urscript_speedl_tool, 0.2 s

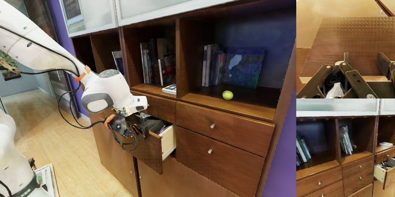R -64 411 577, 23 94 25, -72 -1 70, 51. Camera 252, -3 36 93, 100 7 0

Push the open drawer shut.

speedl(in_tool([-0.131, -0.003, 0.053, -0.01, -0.19, 0.00]), a=5)
rq_move(109)
